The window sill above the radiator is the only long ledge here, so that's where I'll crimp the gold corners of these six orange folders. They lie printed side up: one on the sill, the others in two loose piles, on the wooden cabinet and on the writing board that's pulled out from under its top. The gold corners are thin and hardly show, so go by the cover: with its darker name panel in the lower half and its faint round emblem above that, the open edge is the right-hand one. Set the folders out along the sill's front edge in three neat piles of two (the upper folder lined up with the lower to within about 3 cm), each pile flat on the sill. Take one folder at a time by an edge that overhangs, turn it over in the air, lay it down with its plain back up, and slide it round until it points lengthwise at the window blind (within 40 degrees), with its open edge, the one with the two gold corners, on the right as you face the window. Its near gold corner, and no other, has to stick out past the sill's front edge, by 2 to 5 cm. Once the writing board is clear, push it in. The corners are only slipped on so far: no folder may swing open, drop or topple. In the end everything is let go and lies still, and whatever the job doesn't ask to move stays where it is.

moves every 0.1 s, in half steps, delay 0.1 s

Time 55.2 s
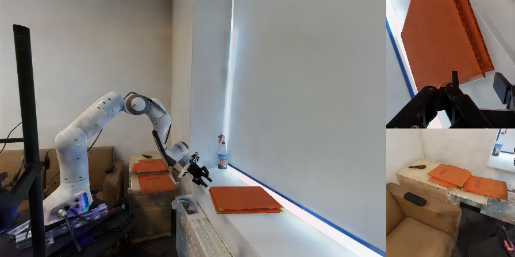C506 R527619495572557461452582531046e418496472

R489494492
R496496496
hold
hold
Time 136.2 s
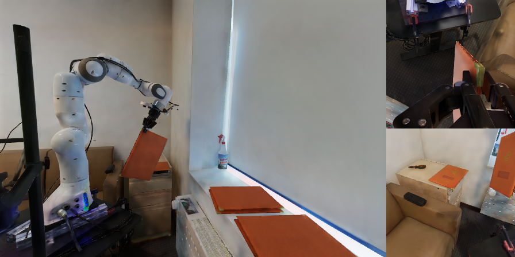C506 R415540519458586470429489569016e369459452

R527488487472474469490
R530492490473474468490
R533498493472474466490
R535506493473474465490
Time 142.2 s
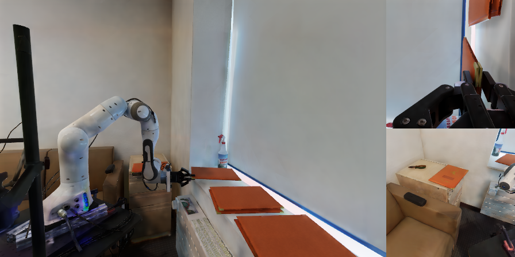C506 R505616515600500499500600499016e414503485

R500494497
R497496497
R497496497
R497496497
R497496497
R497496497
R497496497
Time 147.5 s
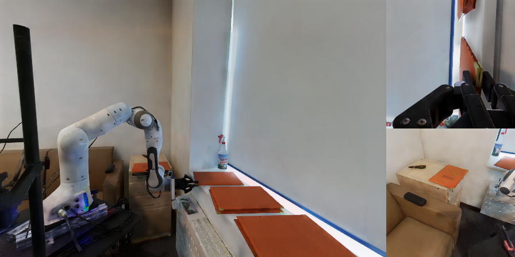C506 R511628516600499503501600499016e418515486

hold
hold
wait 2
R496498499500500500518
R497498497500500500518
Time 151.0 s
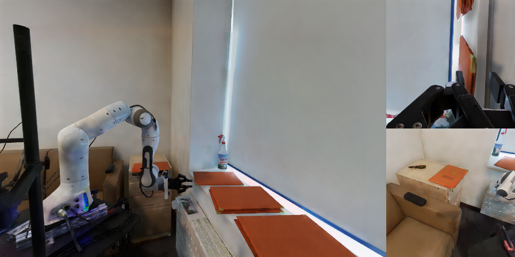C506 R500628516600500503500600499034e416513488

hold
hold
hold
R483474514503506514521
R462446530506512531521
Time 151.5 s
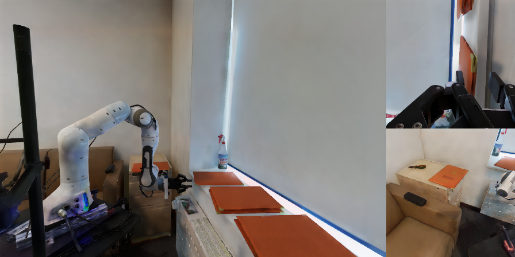C506 R500628516600500503500600499035e415511488

R442420544509514545518
R434396550510514552509
R431382541510514555500
R431382530510514555500
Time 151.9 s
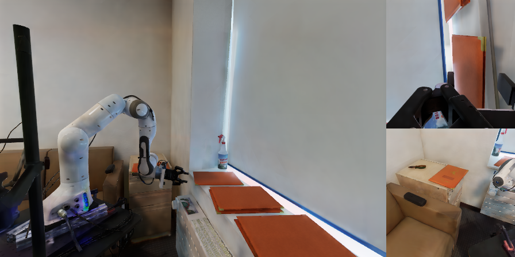C506 R492619523598519495481598507055e409497483

R429388523511512554500
R427394520511510554500
R425402519513510552500
R427406520514508551500
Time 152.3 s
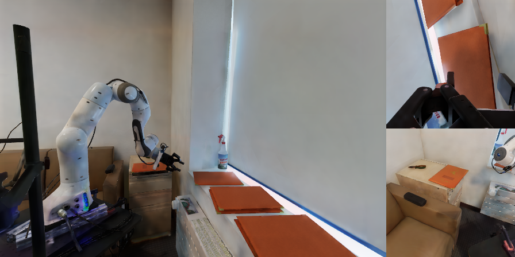C506 R481603528588546489456588517055e398477472

R429410523518508549500
R434414524520506548500
R439420527523506548500
R443424528524506547500
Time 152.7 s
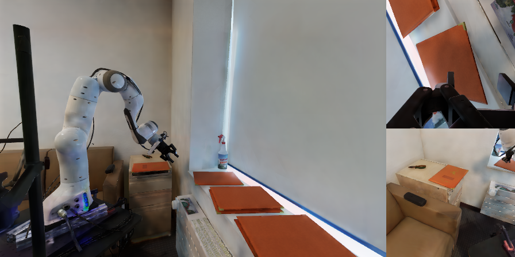C506 R469590532572569488436571530055e386466462

R451432533526504545500
R456438535526502542500
R462448538527502544500
R468458538528502542500
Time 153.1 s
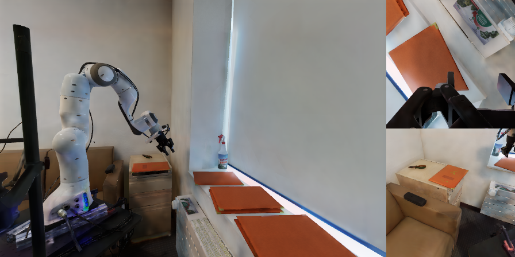C506 R459582537551586495424548543055e377461456

R475468540528502542500
R480476540530502541500
R486486542531500540500
R492492545531500540500
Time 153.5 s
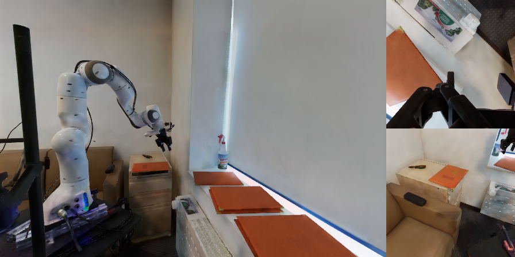C506 R451578542528596506417521553055e373460454

R499500550533502538500
R503504557533502538500
R510514566534502540500
R514522574535502541500
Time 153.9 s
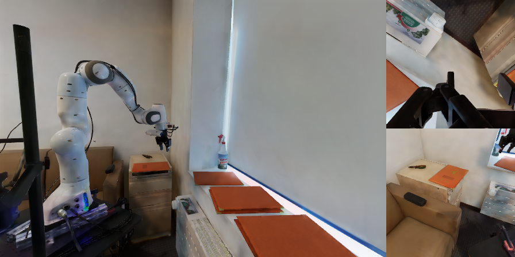C506 R446580547505597522419491558055e376461454

R517532579535502541500
R520540582537502542500
R521546586538500544500
R523550588538500544500e625566525
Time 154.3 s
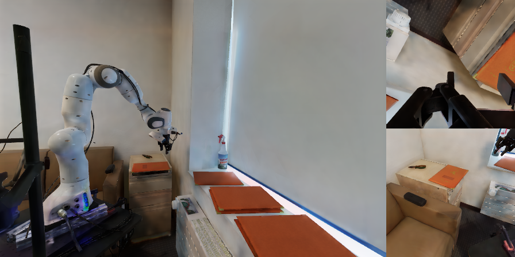C506 R444585555488592536425468558055e385464456

R526556590540502542500e630578525
R527562592541502541500
R531546573533502530500
R534548571531502528500
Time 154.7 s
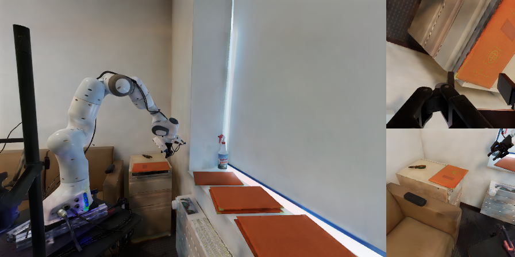C506 R442596565469579552438441552055e401473459

R534550573534504531500
R531538565531504525500
R533548569533504527500
R533554572535506530500
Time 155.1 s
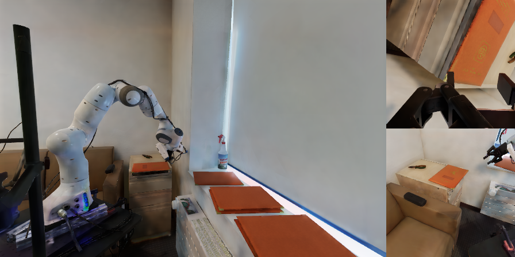C506 R442603572461569560447429547055e412482461

R534546565533506524500
R536554566535508527500
R537560568537510528500
R538552561534510525500
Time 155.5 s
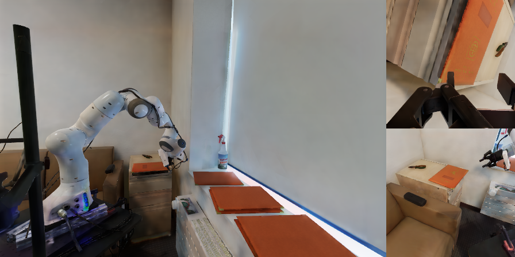C506 R441611579453556569460417539055e422495461

R540560562535512524500
R540566565537512525500
R540558559534512523500
R538568561535514524500
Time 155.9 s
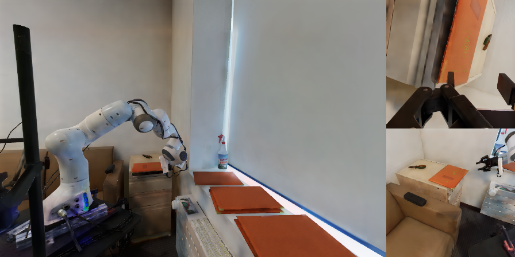C506 R440619587449539577473408529055e430511462

R540574562537516525500
R541568555534516523500
R543574554534518523500
R543578554533518521500
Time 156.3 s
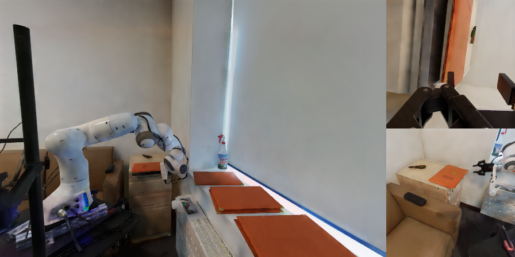C506 R439627594449521583488402517055e434530463

R544576549531518517500
R544578547528518514500
R533562549520514508500e462608552
R523546551514512503500e461572559
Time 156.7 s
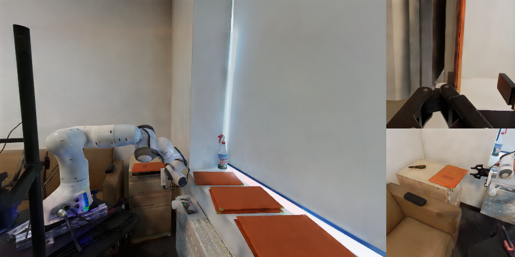C506 R440635600452504588500400505055e433548466

R514534548507508496500
R516524535503504492500
R516522527500502492500
R520524517501502493500
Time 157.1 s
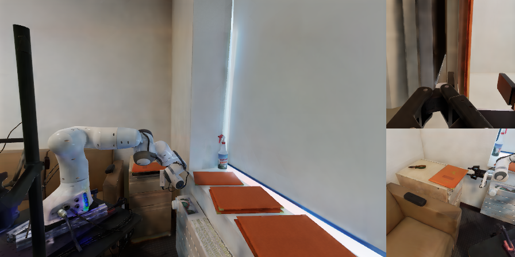C506 R438637608455499589503400500055e429554472

R520528511500502494500e479516533
R517532508e477514534
R514532508499502493500
R511528511499500493500
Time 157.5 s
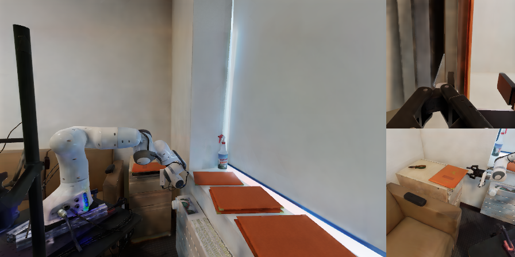C506 R438637611456498590504400500055e427554475

R513522510500500492500
R516522504499500493500
R520524497499502493500e487508518
R521526493499502493500e489508514
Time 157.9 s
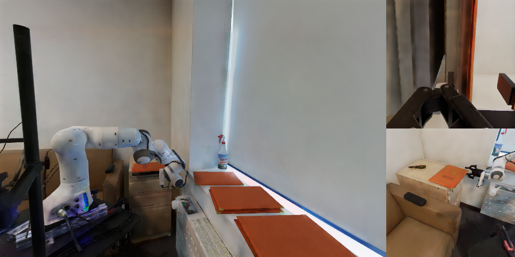C506 R437637614456498590503400499055e426555478

R521526490499500493500
R521522490499500493500
R521520490499500493500
R517516491499500493500
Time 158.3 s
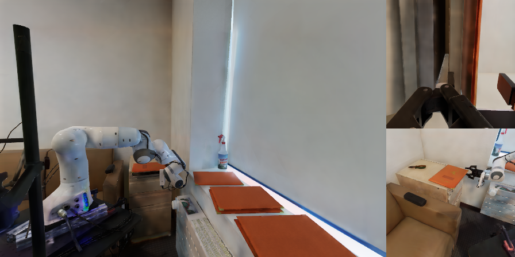C506 R438639613456499590503400500055e425555479

R510512496
R501506499
R499504501
R496502501
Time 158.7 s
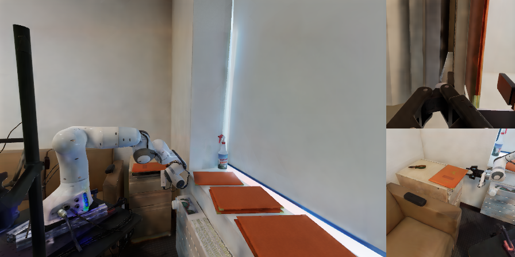C506 R440640613456500590500400500055e425555480

hold
hold
hold
hold
R501502499501502501460
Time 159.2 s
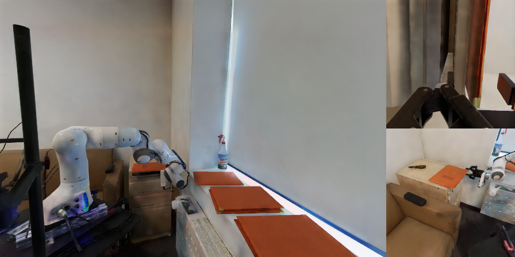C506 R439640613456501590500400500055e424555480

R501502499501502501460
R501502499501502501460
R501500499500500500460
R501500499500500500466
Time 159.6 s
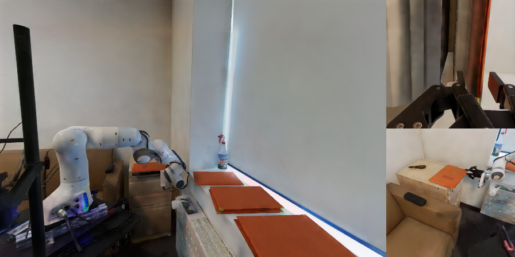C506 R439640613456500590500400500028e424556480

R501498499500500500476
R501500499500500500485
R501498499500500500485
R501498499500500500485
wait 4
R501464499
R500430500
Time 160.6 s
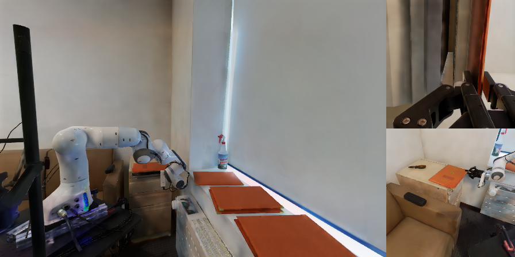C506 R439640613456500590500400500016e425555480

R500402477503496517490
R498384453503490534490
R498380431503486548490
R498380417504484555490
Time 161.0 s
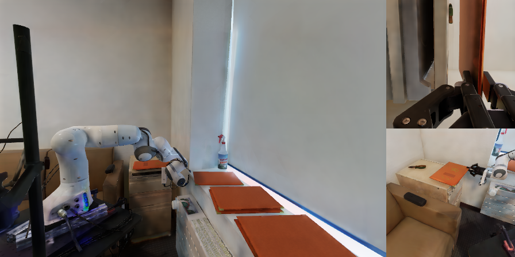C506 R442631610456495590506400498016e428550476

R496384411506484559490
R491388412506482559490
R489390415506480559490e525446446
R490392419504478558490e521448450
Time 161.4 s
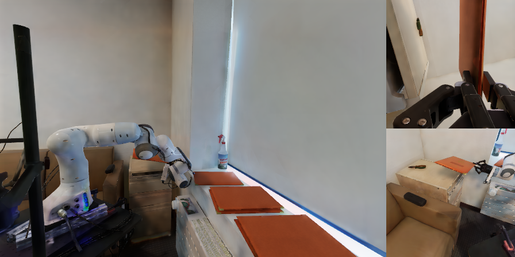C506 R445616598455479587532405494016e433545467

R493396422503478559490
R498402422503480559490
R504406422503480559490
R508410421503482559490
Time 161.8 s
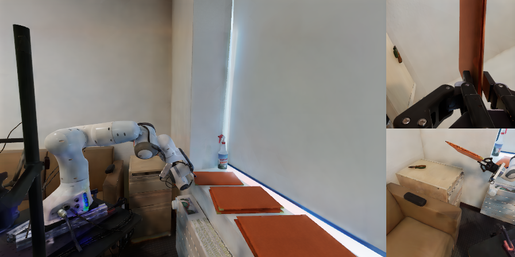C506 R446604587455463581557418494016e436542459

R513416422503482559490
R514418424503482559490
R517424424502480561490
R518428425502480561490
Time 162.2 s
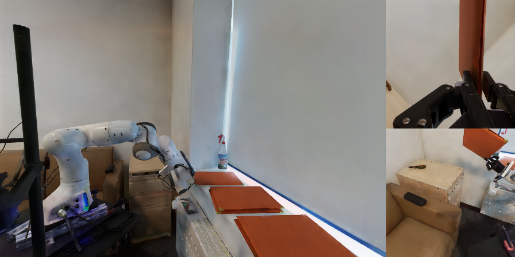C506 R449595575461450577577436497016e438540451

R520432424500480559490
R521438425499480561490
R522444424497480559490
R524448422497480559490
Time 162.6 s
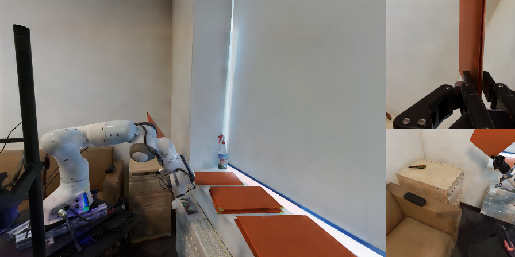C506 R454589563471439574591460503016e439540443

R524454422494480559490
R524460422493480558490
R525466421490480558490
R525470421490480558490
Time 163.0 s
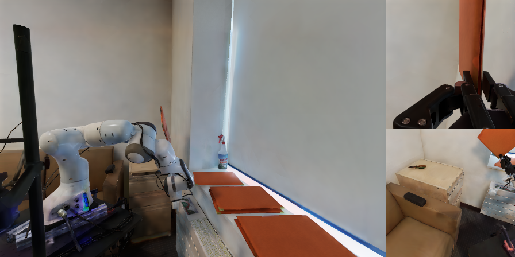C506 R459585552483433573599487510016e439538434

R527474419489480557490
R528478421487480555490
R530482422486478554490
R528484424485478555490
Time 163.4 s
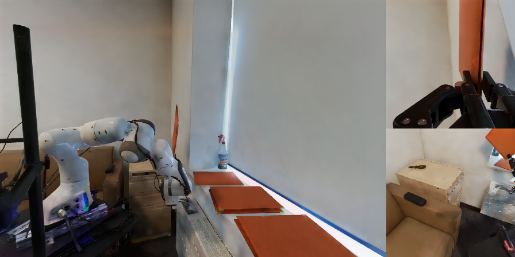C506 R465584540497434575597514517016e438534424

R530486428483478554490
R530488431483480554490
R531492435479480552490
R531496441476480552490
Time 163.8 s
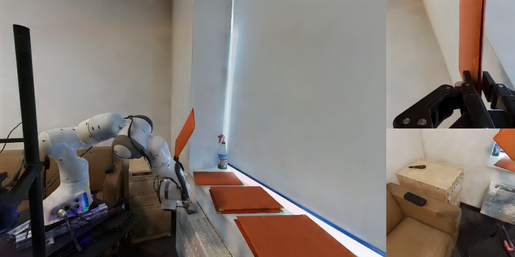C506 R472585528507438578588540524016e436528417

R534498446475478551490
R535498450473478552490
R537500457472480551490
R537500463472480551490
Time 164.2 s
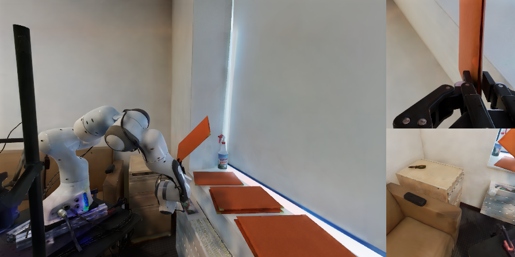C506 R479587518515449585573564526016e433520412

R537500469470482550490
R538500473469482548490
R540498480469482548490
R542498486469482548490
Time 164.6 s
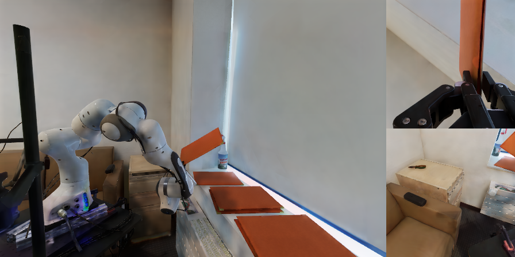C506 R486590512518464592553582521016e431511412

R545496494468484547490
R547498501466484545490e476420558
R551496514463484545490
R555496524462484544490
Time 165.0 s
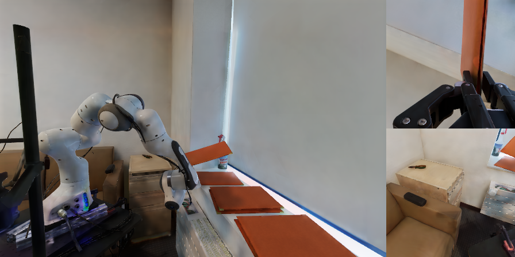C506 R493593509518483597530595511016e428503415

R557490534465486541490
R551488537468488535490
R541488532473490530490
R531490525477492523490
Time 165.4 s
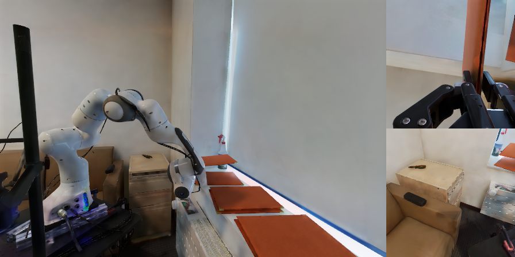C506 R502594513514504599508600495016e426496423

R524490521482494518490
R521490518484496516490
R520490517486496514490
R517488517486496511490
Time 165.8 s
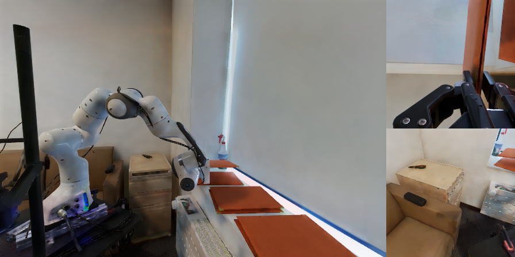C506 R505595515512512599499599488016e426494427

R518486518486494511490
R518484518487494510490
R513484516490496507490
R509484511493496504490
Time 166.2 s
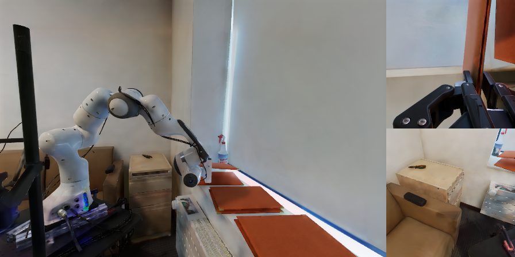C506 R507595517511517598494599484016e426494428

R506484508494496503490
R503484506496496501490
R504484507
R504484507
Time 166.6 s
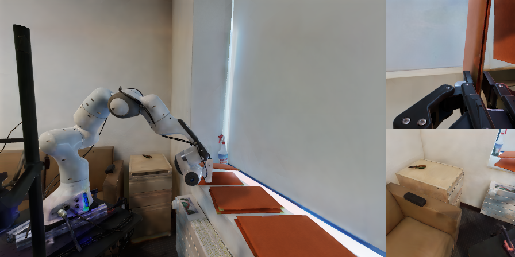C506 R508595517510518598493598483016e426494429

R501484507
R500486506
R497492503
hold
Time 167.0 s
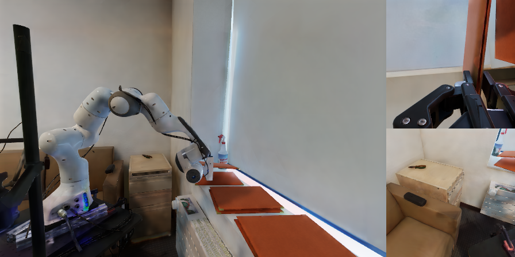C506 R508593518509520598493598481016e425493431

R497502497
R499504496
R497504497
R497502500
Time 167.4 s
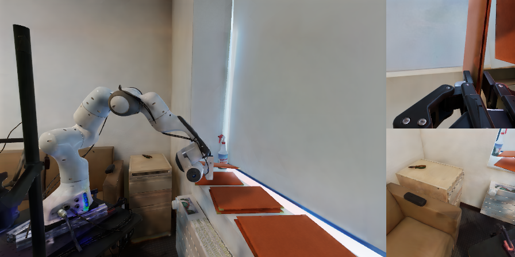C506 R508593518509520598494598480016e425492431

R496502501
R496502501
hold
hold
hold
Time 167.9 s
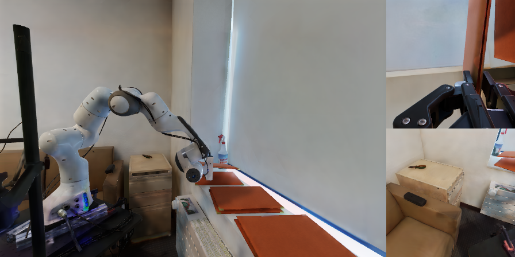C506 R508593518509520598493598480016e425492431

hold
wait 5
R511522500500508497490
R517542500500512494490
R523554500499516493490
